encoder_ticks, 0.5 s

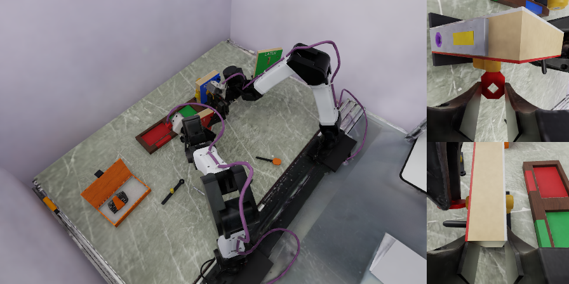R joints 18 119 62 34 -64 -19, 395 -17 93, 10 98 -16, 99 -11 -3, 30. L joints -29 95 54 -1 12 -44, 345 42 102, 55 -55 -63, -5 -78 63, 32. Camera -47 446 939, 36 -41 -84, -75 -67 0
2254,3405,2755,2437,1317,1834,30,1713,3126,2665,2042,2183,1550,32

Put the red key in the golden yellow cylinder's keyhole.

2258,3405,2751,2443,1314,1840,0,1713,3134,2673,2042,2180,1549,21
